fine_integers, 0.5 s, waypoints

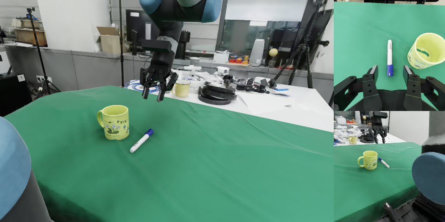R 476 62 146, -53 0 -85, 0 100 0, 45. Camera -22 -206 352, 83 36 -42, 41 -91 4
47571,6227,14643,31,-25821,38,4490

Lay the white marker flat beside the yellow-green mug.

done
